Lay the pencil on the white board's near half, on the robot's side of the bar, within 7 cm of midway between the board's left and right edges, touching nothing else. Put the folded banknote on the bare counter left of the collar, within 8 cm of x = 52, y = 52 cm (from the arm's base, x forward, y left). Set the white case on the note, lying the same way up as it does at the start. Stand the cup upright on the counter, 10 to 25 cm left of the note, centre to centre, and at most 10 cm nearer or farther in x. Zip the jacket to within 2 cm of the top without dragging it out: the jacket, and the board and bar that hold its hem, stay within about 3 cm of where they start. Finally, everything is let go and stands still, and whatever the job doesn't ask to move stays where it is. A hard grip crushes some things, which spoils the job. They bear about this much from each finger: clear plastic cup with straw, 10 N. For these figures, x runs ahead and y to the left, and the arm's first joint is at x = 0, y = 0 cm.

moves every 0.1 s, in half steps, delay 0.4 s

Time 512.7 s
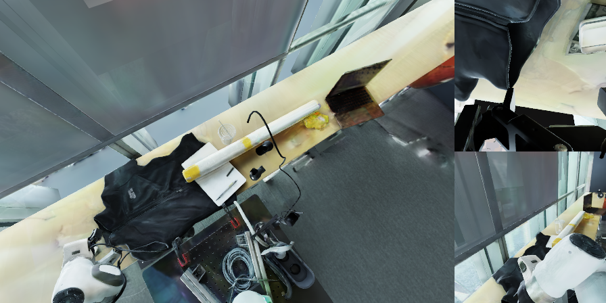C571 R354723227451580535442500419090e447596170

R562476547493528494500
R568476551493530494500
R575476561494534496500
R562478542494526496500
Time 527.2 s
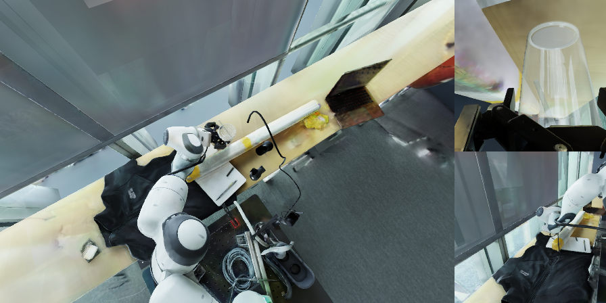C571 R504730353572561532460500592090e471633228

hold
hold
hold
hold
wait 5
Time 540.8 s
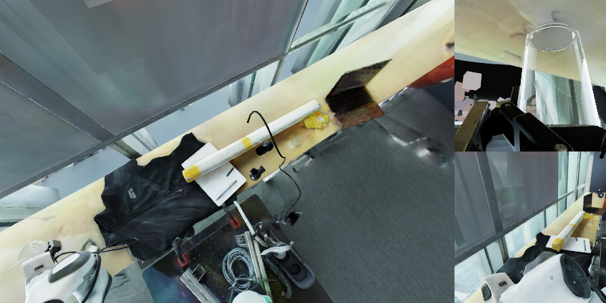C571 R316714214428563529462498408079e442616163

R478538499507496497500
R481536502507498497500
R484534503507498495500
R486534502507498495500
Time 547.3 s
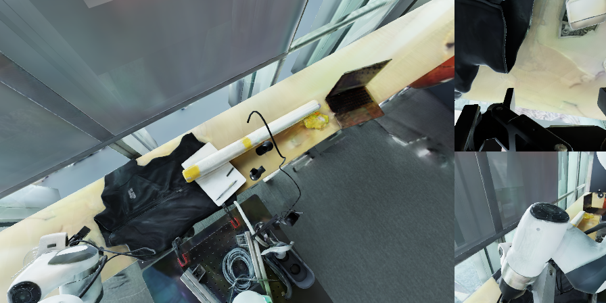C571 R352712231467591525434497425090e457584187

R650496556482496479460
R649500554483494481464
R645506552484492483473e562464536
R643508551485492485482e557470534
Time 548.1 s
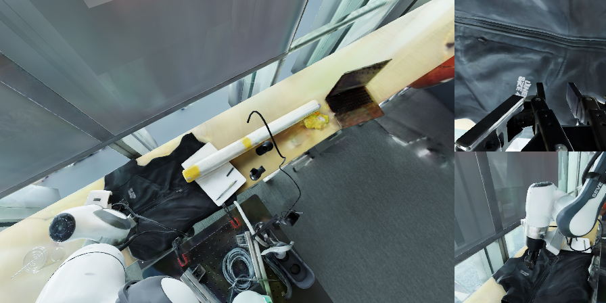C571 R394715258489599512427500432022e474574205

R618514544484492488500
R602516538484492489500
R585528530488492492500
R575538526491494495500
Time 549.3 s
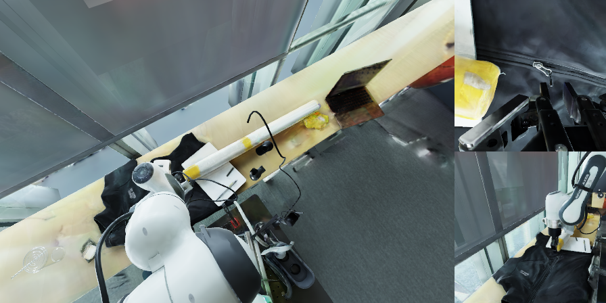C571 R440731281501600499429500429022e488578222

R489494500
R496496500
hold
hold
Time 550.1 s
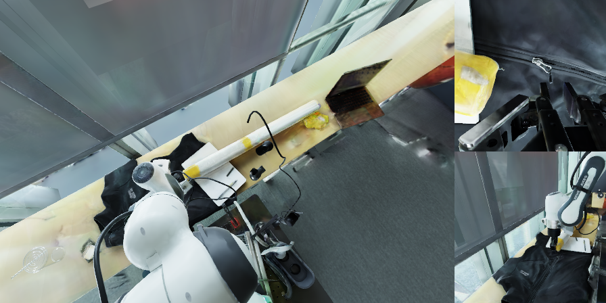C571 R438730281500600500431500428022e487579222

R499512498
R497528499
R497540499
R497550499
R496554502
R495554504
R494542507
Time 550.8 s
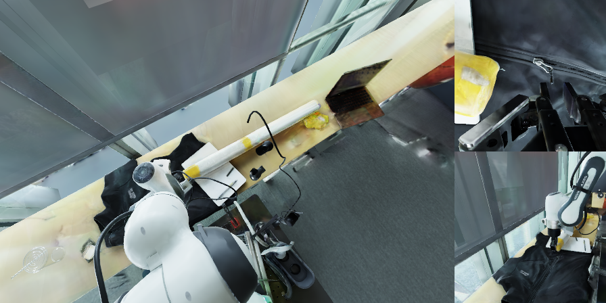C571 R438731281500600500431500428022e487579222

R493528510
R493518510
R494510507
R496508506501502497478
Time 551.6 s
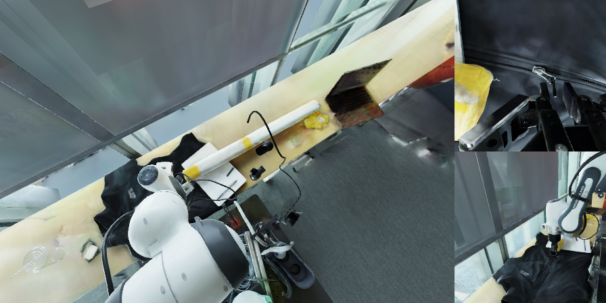C571 R438739281500600500431500428019e484585225

hold
hold
R501496502
R501496502
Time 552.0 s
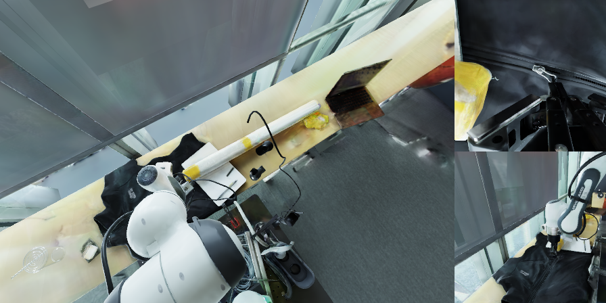C571 R437740281500600500431500427004e484586225

R501496502
R501496502
R479496487
R455496472
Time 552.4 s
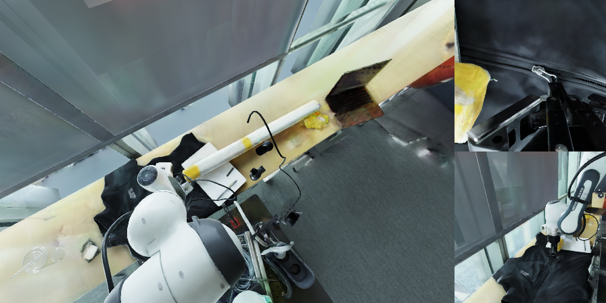C571 R437741281500600500431500428004e483586225

R431496458
R416496448
R425498454
R425500454
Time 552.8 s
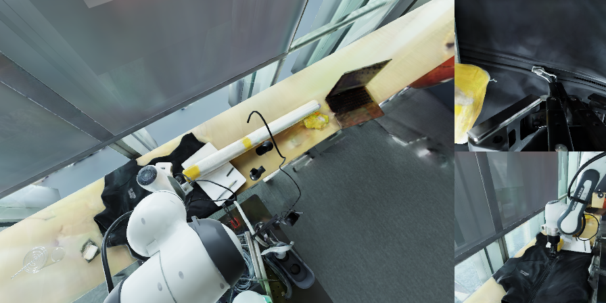C571 R436741280501600499430500429004e482586224

R428502455
R437504462
R432504460
R429504457
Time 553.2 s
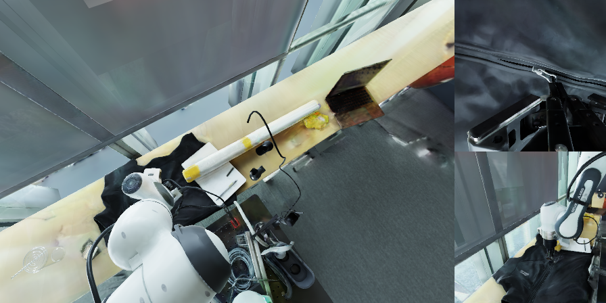C571 R424740273501600500430500429004e477586220

R435504461
R429504459e460516469
R426504456
R432504460
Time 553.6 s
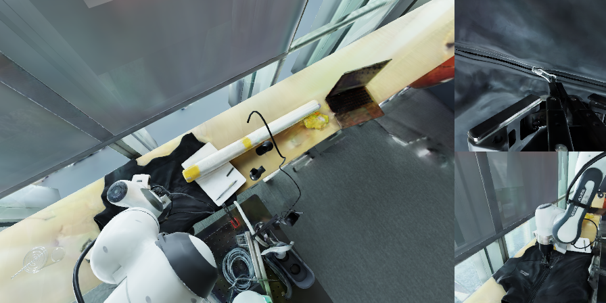C571 R415739267501600500430500429004e473587217

R426506456
R423506453
R430506461
R427506458
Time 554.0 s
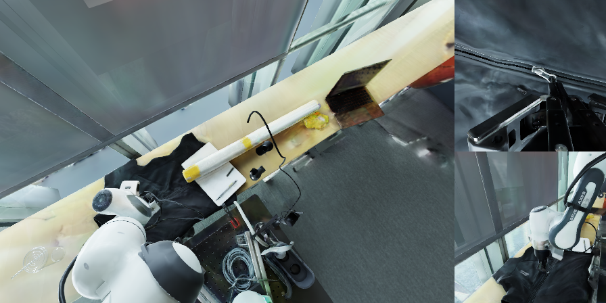C571 R404739260502600500430501428004e467589213

R423506455
R430508461
R424508457
R421508454
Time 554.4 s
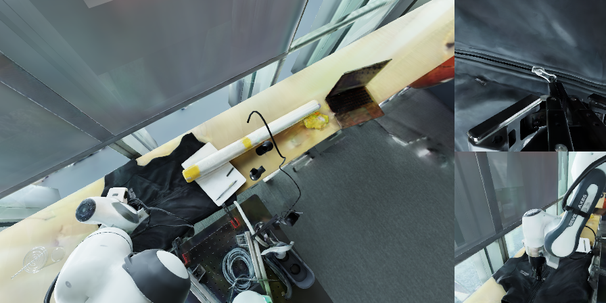C571 R395739254502600501430502428004e463591209

R428508460
R424510457
R421510454
R428512460
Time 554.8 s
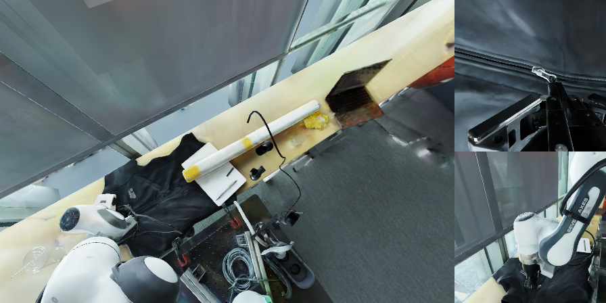C571 R385739247502600501430502428004e459594205

R425512459
R422512458
R442514469e476540476
R461514482e482532484
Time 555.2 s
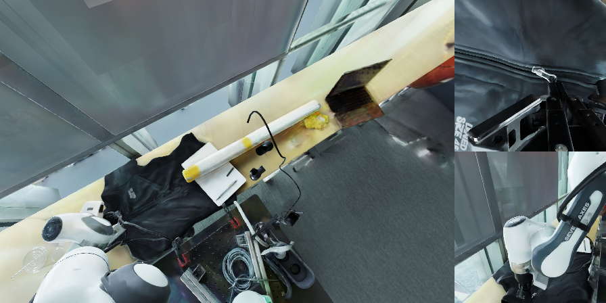C571 R373738240502600501430502428004e455598201

R481516495
R492516501
R497514503497498503526
R496512502497498503526
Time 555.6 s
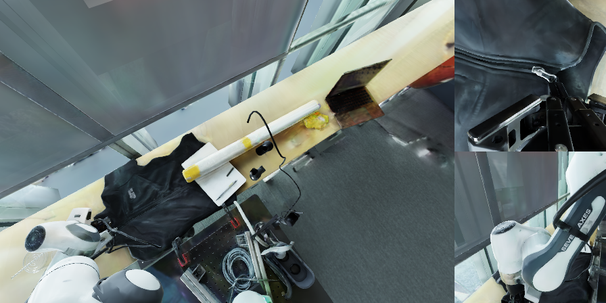C571 R365738235502600501430502428004e452602198

R498510501497496503523
R498508496498496501514
R498504495499496503505
R498500496
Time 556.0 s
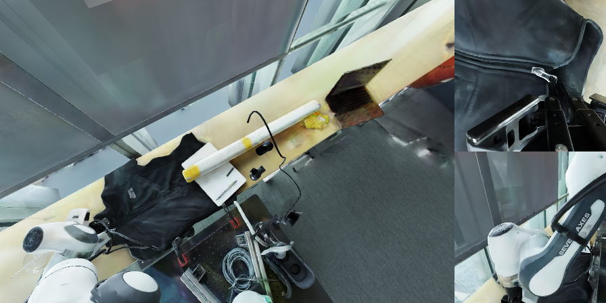C571 R363739235501600501429502429016e451604197

R498498496
R500498496
R503498497
R503498497
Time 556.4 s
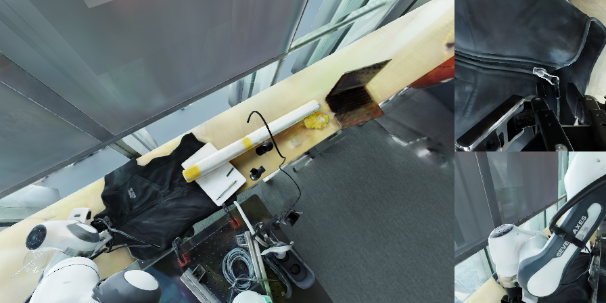C571 R363740235501600500430501429030e451605197

R505498496
R505498498
R505476498
R505454498
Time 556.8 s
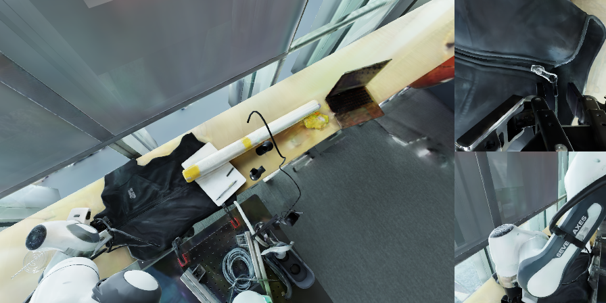C571 R363740235500600500431500428030e451605197

R505418498
R507388497
R513382494
R522390490497500493500
R526424489497500493500
R527456486497500493500
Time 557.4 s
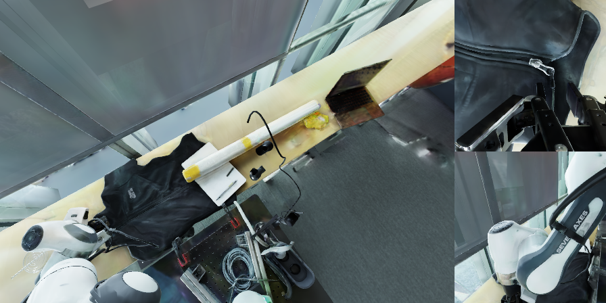C571 R361735236498600501431500428030e452602197

R525480487497500493500
R523492488497500493500
R520492491497500493500
R516490493497500493500
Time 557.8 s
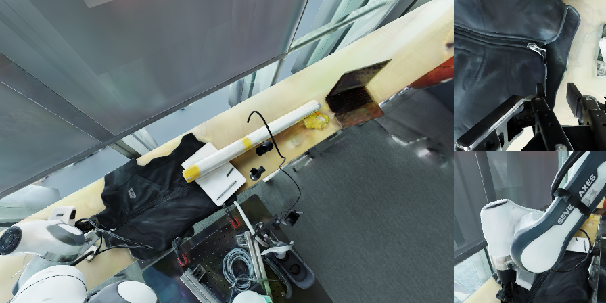C571 R360721236497600502431499428030e455593196

R513488494498500495500
R509488496
R505492498
R504498498
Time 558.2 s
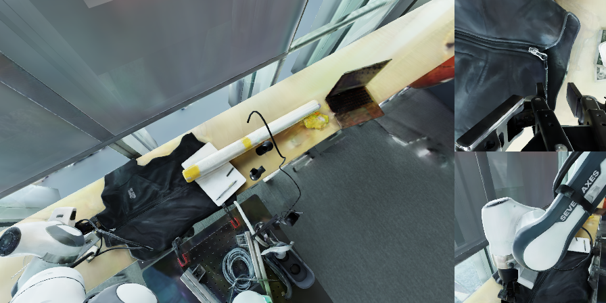C571 R362721235499600501431500428030e455592195

hold
hold
hold
hold
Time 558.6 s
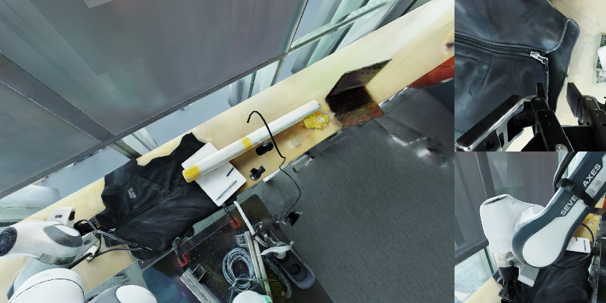C571 R363719235501600500431500428030e456591195

R497502503
R497500503
R497500503
R497500503
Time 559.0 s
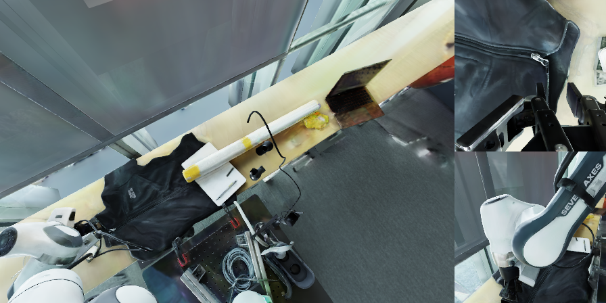C571 R364719234501600500431501428030e456590195

R497502503
hold
hold
hold
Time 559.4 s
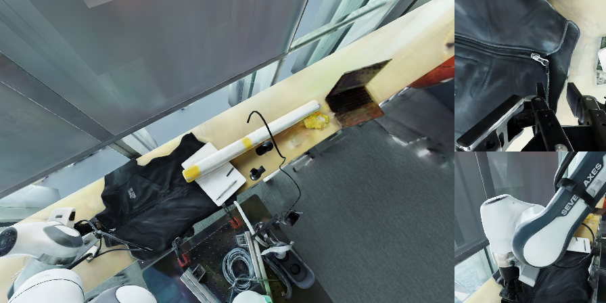C571 R364719234501600500431501428030e456590195

R496500500
R496500500
hold
hold
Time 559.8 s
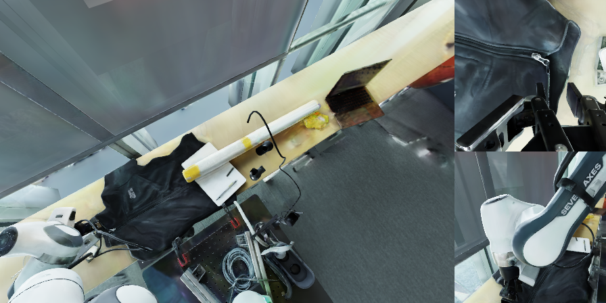C571 R364719235501600500431501428030e456590195

R497500503
R497500503
hold
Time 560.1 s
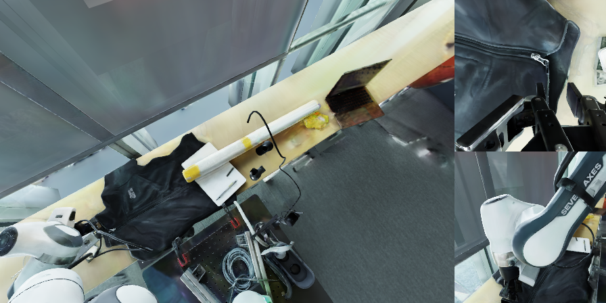C571 R364719234501600500431500428030e456590195

done
